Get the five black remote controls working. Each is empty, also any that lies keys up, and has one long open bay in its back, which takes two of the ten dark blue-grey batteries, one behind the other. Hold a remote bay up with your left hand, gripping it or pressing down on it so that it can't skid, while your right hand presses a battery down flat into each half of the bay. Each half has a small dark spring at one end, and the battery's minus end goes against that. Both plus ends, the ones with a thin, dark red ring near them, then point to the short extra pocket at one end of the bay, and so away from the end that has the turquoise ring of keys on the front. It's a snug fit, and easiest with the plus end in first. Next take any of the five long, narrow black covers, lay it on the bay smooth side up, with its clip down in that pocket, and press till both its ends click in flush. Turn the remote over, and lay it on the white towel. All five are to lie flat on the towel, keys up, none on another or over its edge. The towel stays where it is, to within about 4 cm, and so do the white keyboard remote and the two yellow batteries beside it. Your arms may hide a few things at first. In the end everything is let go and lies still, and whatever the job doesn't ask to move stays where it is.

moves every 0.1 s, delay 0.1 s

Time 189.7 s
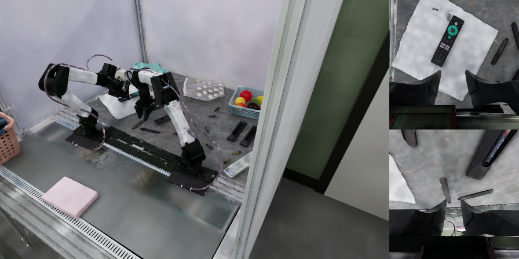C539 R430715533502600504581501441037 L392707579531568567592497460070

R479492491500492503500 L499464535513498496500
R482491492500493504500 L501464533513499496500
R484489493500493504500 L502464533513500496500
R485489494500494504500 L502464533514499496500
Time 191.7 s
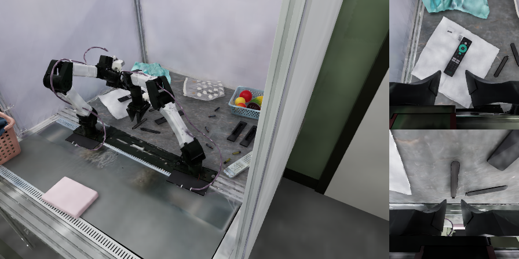C539 R421716529499600502587502452037 L389698591529561574593499464070

L499502497
R502502501 L499503497
R502502501 L499503497
R502502500 L499503497
R502502500 L499503497
R501502501 L499503497
R501502500 L499503497
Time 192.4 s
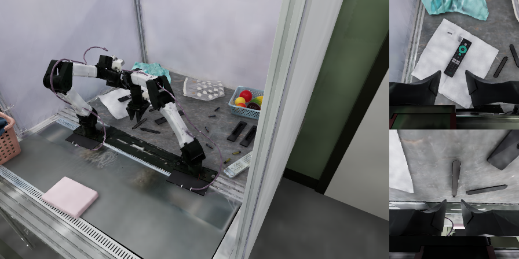C539 R421714529498600503587503452037 L389697591529560575593499464070

R501502500 L499504497
R501502500 L499504497
R501502500 L499505497
R502510500500502500500 L499504497
R502516500500503500500 L499504498
R503520500500504500500 L500502498
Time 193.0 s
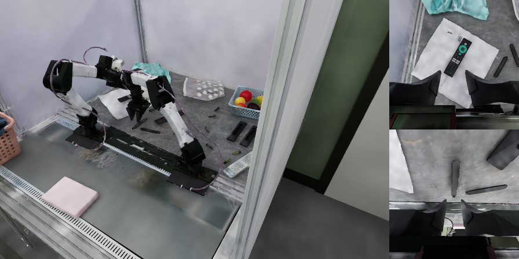C539 R421715528499600502587502452037 L389698591529560575593499464070

R500516502501504501500
R498512505502504502500
R497509506502504502500
R498508505502504502500
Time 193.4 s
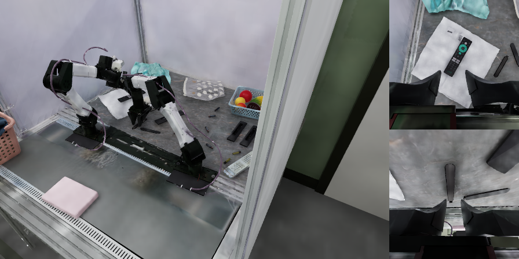C539 R422721527500600500587500450037 L388698591529561574593499464070

R499507504502503501500
R500509503
R499509504
R499509503
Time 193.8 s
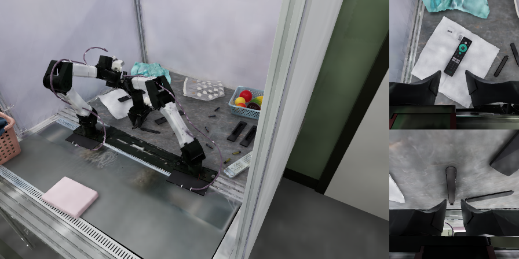C539 R422722528499600501586501449037 L388698591529561574593499464070

R500508502
R501506502
R501505502
R501504501
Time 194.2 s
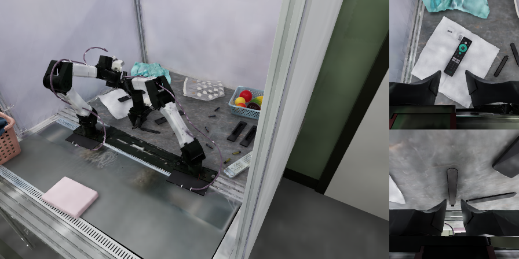C539 R421723528499600502586502449037 L388698591529561574593499464070

R501504501
R501504501
R501502501
R501502501
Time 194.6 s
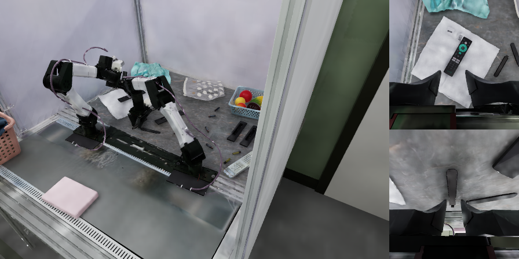C539 R421724528499600502585502448037 L388698591529561574593499464070

R501502501
R501502501
R501502501
R501502501
R501502501
R501502501
R501502501
R500502501
R501502501500500500462
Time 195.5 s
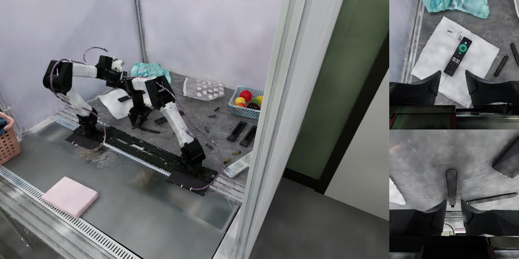C539 R421724528499600502585502448037 L388698591529561574593499464070

R501502501500500500462
R500502501500500500475
R499502500500500500484
R499502500500500500484
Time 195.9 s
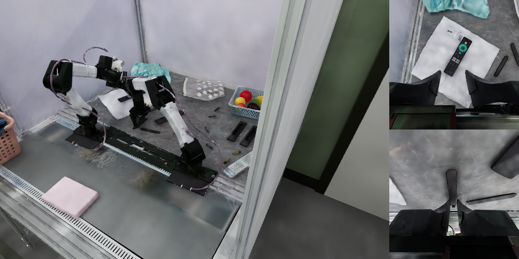C539 R422724528499600502585502447016 L388698591529561574593499464070

R499502500500500500484
R499490502502500502490 L507496494504506499500
R498478503505500504490 L515492487509511498500
R500469504506501508490 L522489480513517496500
R502461504507502511490 L530485479517521495500
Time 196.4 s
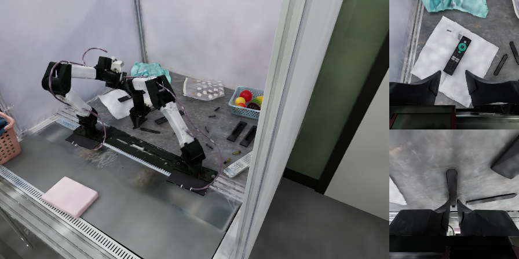C539 R422724528498600503585503447016 L389698588531559575592499462070

R504455503507503515490 L534482481519524495500
R505455502506503519490 L535482482519524495500
R505459500505503521490 L535481482519524495500
R505463499504503523490 L534480481519524495500
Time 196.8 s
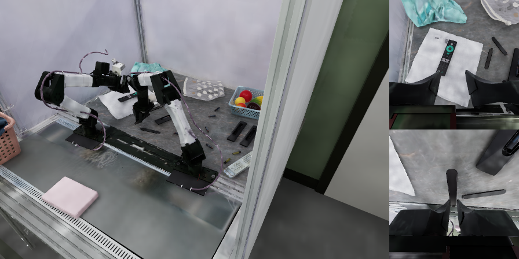C539 R426715529489599510582515444016 L396695581548546575584502445070

R503465498504503523490 L534480480520524495500
R502465498504502524490 L534480479520525495500
R501463498504501524490 L534481478520525495500
R501462498505501524490 L533480478520525495500
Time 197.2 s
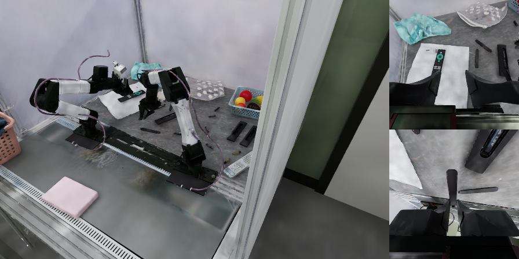C539 R432710529476596514575527440016 L403692576562533571573507432070

R502462498505501524490 L533480477521525495500
R502462497505501524490 L533479476521524495500
R501461497505501525490 L533479475521524494500
R502461498505501525490 L533478475521524494500
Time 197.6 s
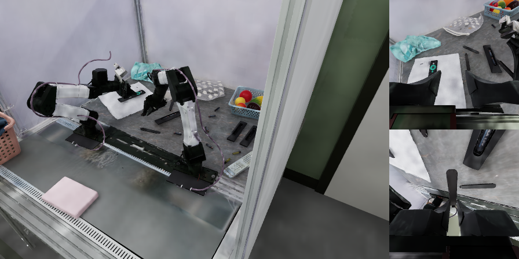C539 R437702528459589520564544437016 L413688569579518558556517419070

R502461497505501525490 L532478475521524494480
R502460497505501525490 L531478474522524494480
R502460496505500525490 L531480473521524494486
R502459496505500525490 L530481472521524494500
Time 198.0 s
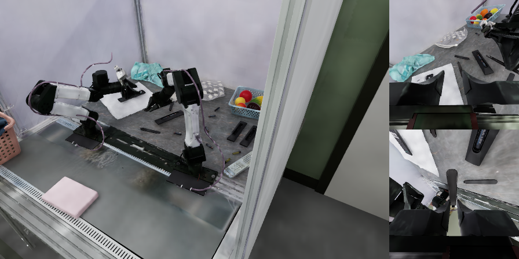C539 R442695528445579526551556435016 L421683563590505543540528413050

R503459496506500525490 L530480472521524494500
R504459495506500525490 L529480471522524493500
R504459495506499525490 L528480470522523493500
R504457495506499525490 L527480470522523493500
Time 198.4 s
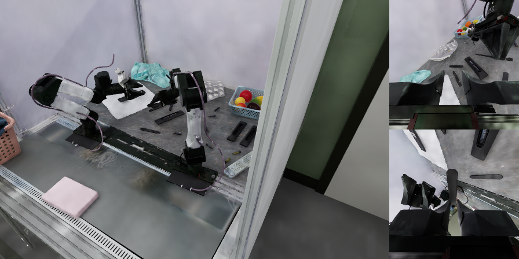C539 R446689527435569531537565434016 L429680557597497526525538411050

R505457495506499525490 L526480469522523493500
R506458494507499525490 L526479470523523492500
R506457493507499525490 L526478470523523492500
R506456494508498525490 L527474471523523491500
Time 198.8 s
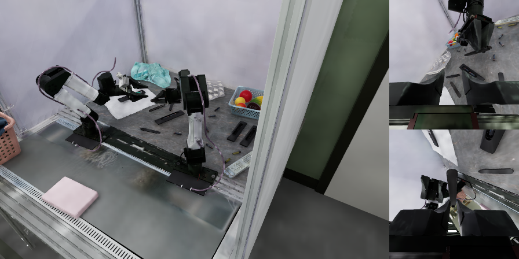C539 R451682527426555538520573435016 L437678549600491504508551414050

R506457494508498523490 L526470474523522490500
R505459494507497521490 L524470477521520490500
R503463493507496518490 L520477480518517492500
R499470493506495514490 L514483486514512494500
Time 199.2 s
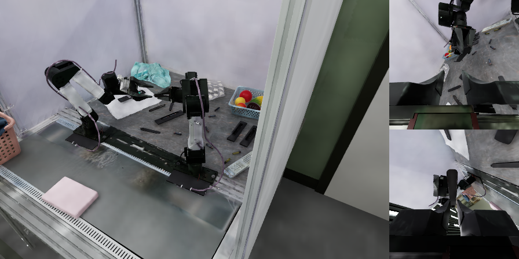C539 R455675527420539545502577437016 L444673542597486482495564423050

R498474493506495512490 L512487488511510495500
R499476492505495511490 L511489490510509496500
R500477492505495510490 L512491491509508496500
R501477493505495509490 L512491491508508497500
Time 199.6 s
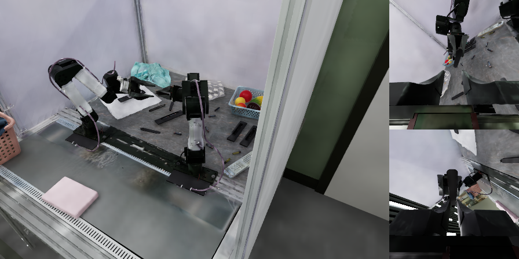C539 R456671527417530547493578438016 L447670538594485470490571431050

R500478493506495509490 L512492492508508497500
R500479492505495508490 L512492492507508497500
R500481491505495507490 L511494493506507498500
R498482492505495506490 L509496495505505498500
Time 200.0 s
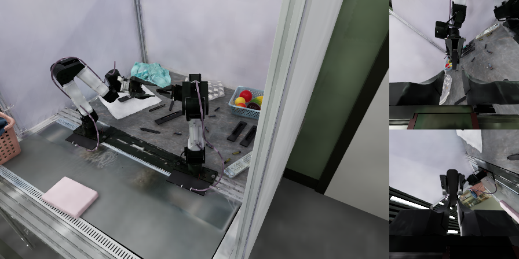C539 R458668527416524549487578439016 L450668535592484463487576436050

R497484492505494504490 L507496497504504499500
R496487492504494503490 L506497499503502499500
R496489493504494503490 L506497499502502499500
R496489493504494503490 L506498500
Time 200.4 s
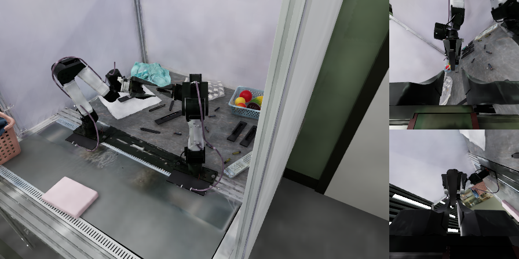C539 R459667527416521550485579440016 L450668534591485460486577438050

R497490494503495502490 L505499500
R498493495502496501490 L503499500
R499496498
R499497499
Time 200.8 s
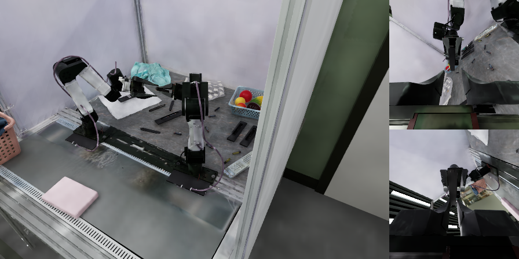C539 R458665525413518546485580441016 L452668534590485459485578439050

R500498501
R500498502
R500498502
R500498502
R500499502
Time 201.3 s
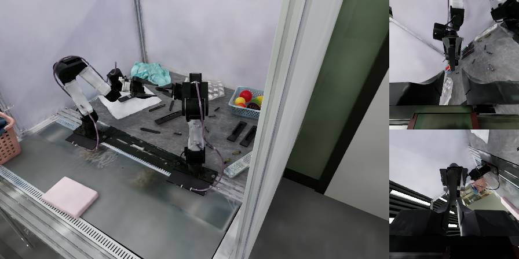C539 R458664525413517545486580442016 L452667534590485459486578439050

hold
hold
hold
hold
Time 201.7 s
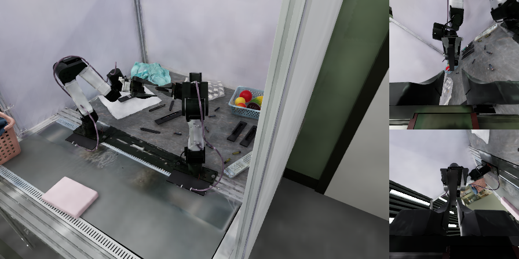C539 R458664525413517545486580442016 L452667534590485459486578439050

hold
L506498498
L512496495
L512497496
L513500499499497502500
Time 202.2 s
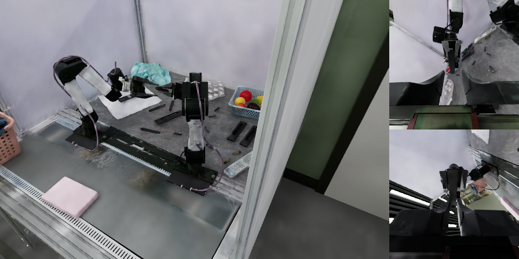C539 R458664525413518545486580442016 L453665532588484456486580441050

L512504502498496503500
L513504502497496503500
L510504503498496503500
L509505504498496503500
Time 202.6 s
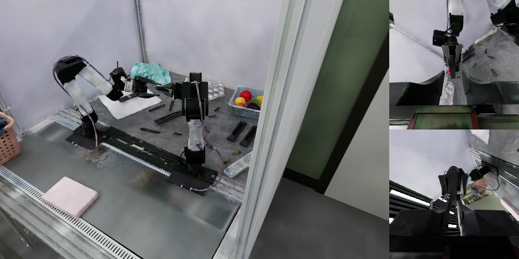C539 R458664525413518546486580442016 L457664530588483456486580442050

L509507504498496503500
L510506503498497503500
L511505503498497502500
L510505503498497502500
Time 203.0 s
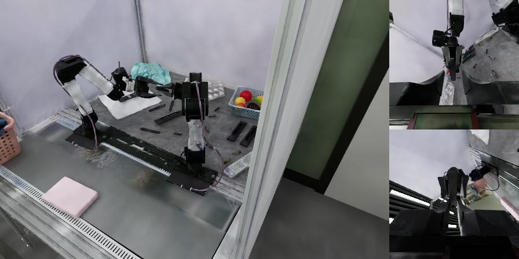C539 R458664525413518546486580442016 L459664529588484456486580441050

L507505504498497502500
L504505504498497502500
L503505505498497502500
L503505505498497502500
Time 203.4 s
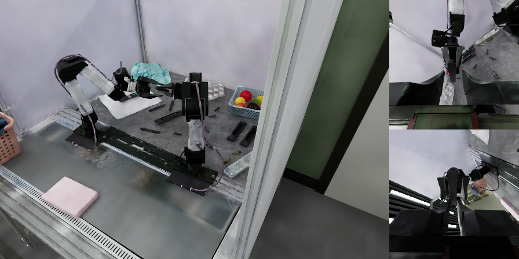C539 R458664525413518546486580442016 L460664529589484457486579441050

L503505505498497502500
L502505505498498502500
L502505504499498502500
L501503503
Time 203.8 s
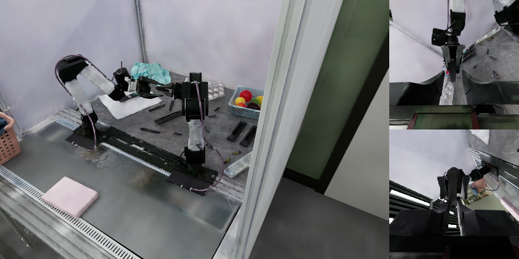C539 R458664525413518546486580442016 L461664529589484458486579440050

L501501502
L500500501
hold
hold
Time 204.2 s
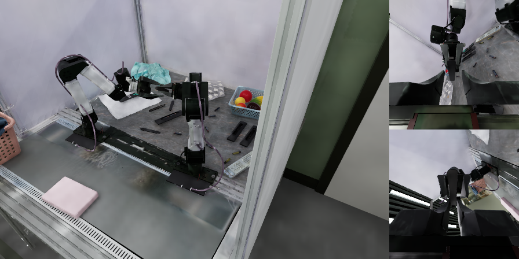C539 R458664525413518546486580442016 L461665530590485459486578439050

hold
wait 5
L499499499500500500460
L499499499500500500460
L499499499500500500461
